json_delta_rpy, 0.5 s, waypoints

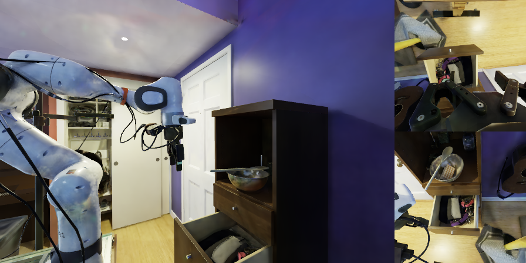R 317 -20 347, 10 6 -99, 2 100 6, 81. Camera 110 -629 493, 44 90 0, 90 -44 0

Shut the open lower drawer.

{"arm": {"position": {"x": -7.3, "y": -24.4, "z": -151.8}, "grip": 0.60}}
